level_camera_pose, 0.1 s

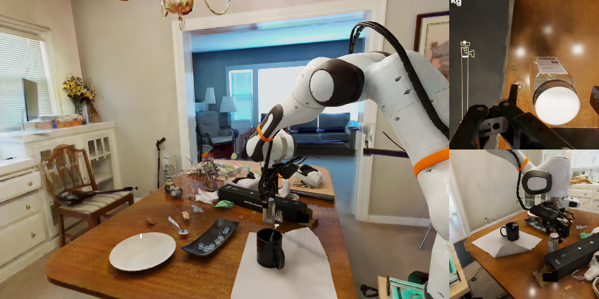R 182 450 997, 0 100 0, -52 0 -85, 78. Camera 535, 0 20 98, 100 2 0
R545613499500600500448500415078

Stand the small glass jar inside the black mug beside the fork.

R545613499500600500448500414038
